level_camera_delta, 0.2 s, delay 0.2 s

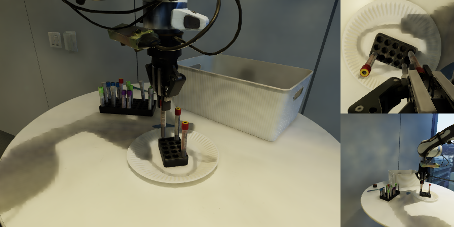R -10 219 504, 1 100 1, -55 0 84, 15. Camera 346, 1 44 90, 100 -3 0

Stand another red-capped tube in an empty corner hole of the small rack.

R499506501500500500485
